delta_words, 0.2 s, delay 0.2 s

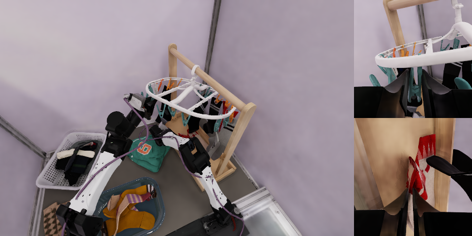R 13 860 615, 47 54 70, 58 -79 21, 4. L -106 444 522, 52 -32 79, 85 19 -49, 17. Camera 916, 0 73 68, 100 0 0

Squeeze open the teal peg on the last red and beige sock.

R right 13 down 6 near 16 tipnear 6 tipright 3 open 12 L right 0 close 5
